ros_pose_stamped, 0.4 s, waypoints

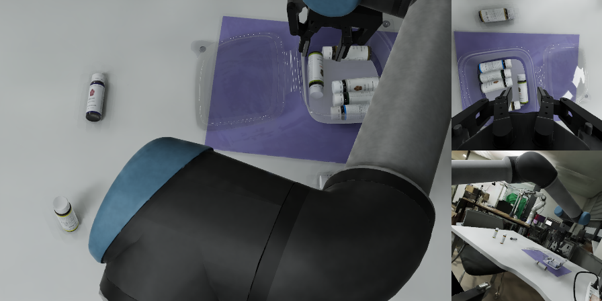R 809 -172 113, -9 9 -99, 11 99 8, 43. Camera 150 -34 1007, 48 0 -88, 1 -100 0
pose: {position: {x: 0.8087, y: -0.1719, z: 0.1127}, orientation: {x: -0.054, y: -0.997, z: -0.044, w: 0.045}}
gripper: {position: 0.0426}

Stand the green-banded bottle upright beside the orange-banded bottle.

pose: {position: {x: 0.8326, y: -0.1917, z: 0.1068}, orientation: {x: 0.002, y: -1.000, z: 0.001, w: 0.001}}
gripper: {position: 0.0428}
